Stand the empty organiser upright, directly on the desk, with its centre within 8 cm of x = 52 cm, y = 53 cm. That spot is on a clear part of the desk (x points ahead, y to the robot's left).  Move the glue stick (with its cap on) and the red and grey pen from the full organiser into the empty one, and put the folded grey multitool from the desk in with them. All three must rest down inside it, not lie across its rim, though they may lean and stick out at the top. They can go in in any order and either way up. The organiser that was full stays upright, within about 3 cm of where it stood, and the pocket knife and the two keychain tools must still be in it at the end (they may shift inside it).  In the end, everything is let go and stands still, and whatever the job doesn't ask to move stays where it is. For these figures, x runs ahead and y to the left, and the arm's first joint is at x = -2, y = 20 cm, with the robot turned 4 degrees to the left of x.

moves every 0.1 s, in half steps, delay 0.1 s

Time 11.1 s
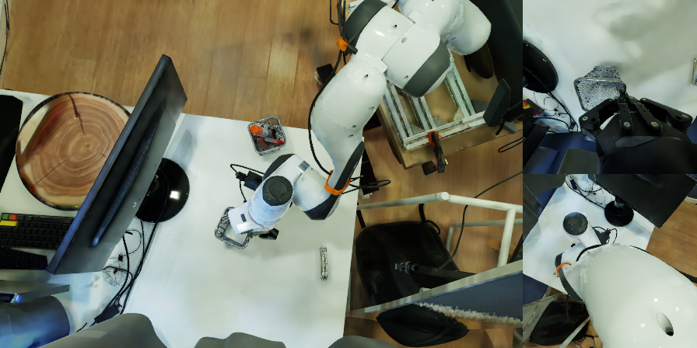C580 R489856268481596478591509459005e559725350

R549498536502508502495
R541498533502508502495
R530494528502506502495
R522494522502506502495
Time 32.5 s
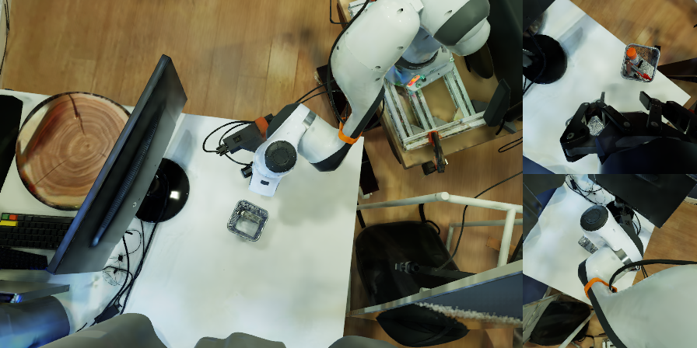C580 R495842319491599514589502546080e571705370

R544490545481514489500
R541492539483512489500
R537492535485510491500
R533492531487506491500
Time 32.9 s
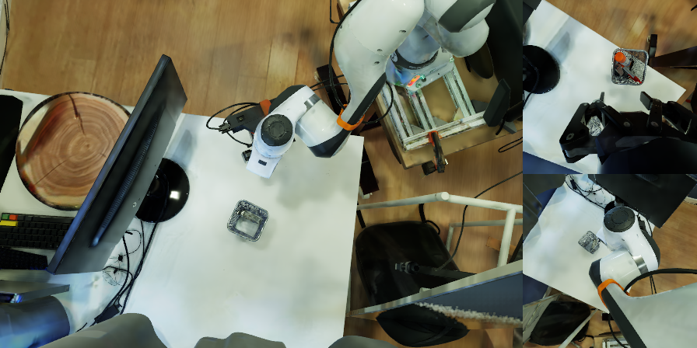C580 R498842325496600508593501537079e574703375

R528492522489502493500
R526492518490502495500
R526492518490502495500
R526492520490502495500
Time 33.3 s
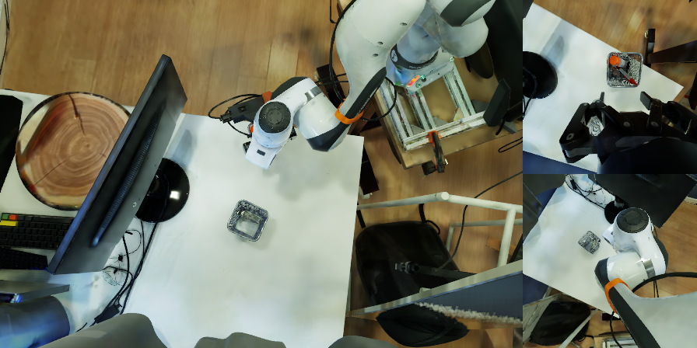C580 R499842328498600505594501533079e575702377

R526492522490502495500
R524492518492502495500
R521492512494498496500
R521492508494496498500
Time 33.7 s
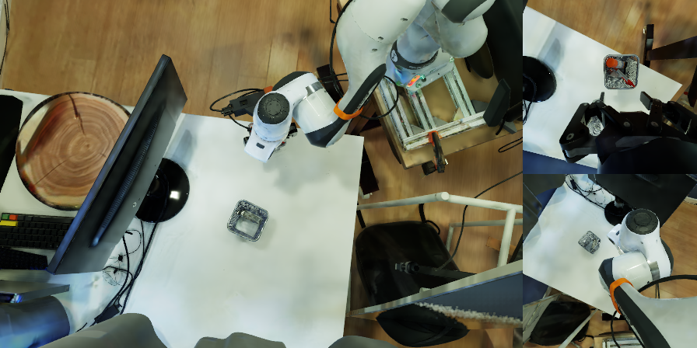C580 R499842331499600502595500530079e576701378

R520494504496496498500
R520494504496496498500
R518494503496496496500
R516494503496496498500
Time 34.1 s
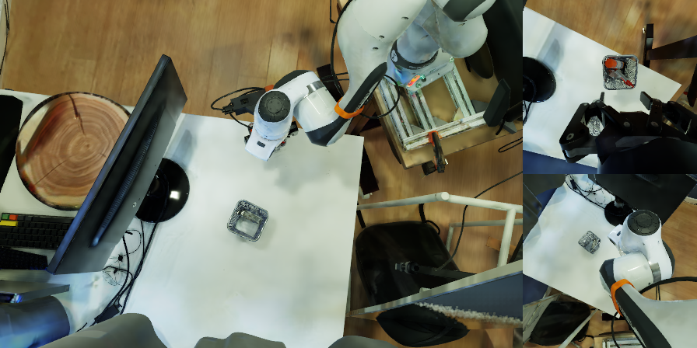C580 R501841331500600502595500530079e576700379

R510494503
R506496504
hold
hold
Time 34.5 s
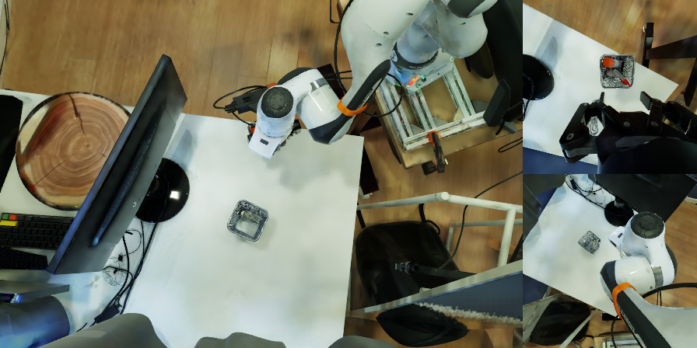C580 R502840331500600500595500532079e578700380

R498502498
R496502498
R496502498
R496502498
R498502498
R498502498
R498502498
R498502498
R498502498
R498502498
R498502498
R498502498
R498502498
R498502498
R498502498
R496502498
R496500498
R498500498
hold
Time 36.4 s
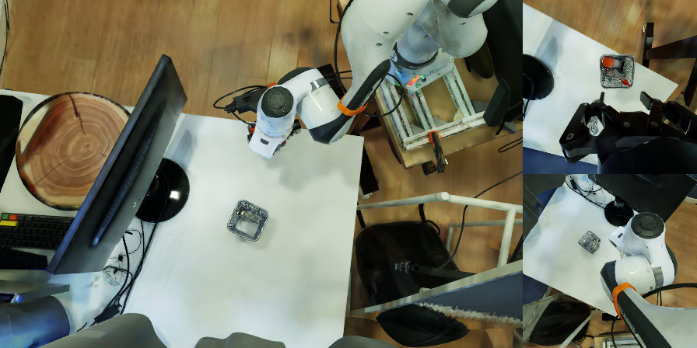C580 R502841331500600500595500532079e578700380

hold
hold
R499508512498500502500
R498516524498500504500
R498532548497500510500
